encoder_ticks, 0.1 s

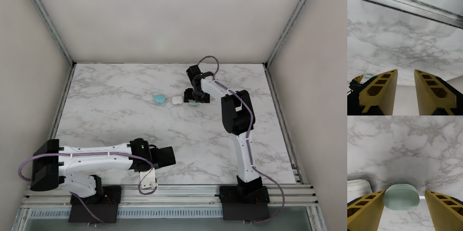R joints 23 134 106 -49 6 22, 472 -132 17, 24 0 -97, -2 -100 0, 76. L joints -75 81 58 -66 -21 92, 113 96 112, 33 6 -94, -21 98 -1, 31. Camera -164 1 956, 50 -1 -86, -1 -100 1
2311,3570,3251,1489,2111,2295,76,1195,2965,2703,1302,1814,3095,31

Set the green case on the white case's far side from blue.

2314,3541,3279,1433,2112,2296,76,1195,2965,2703,1302,1814,3095,31
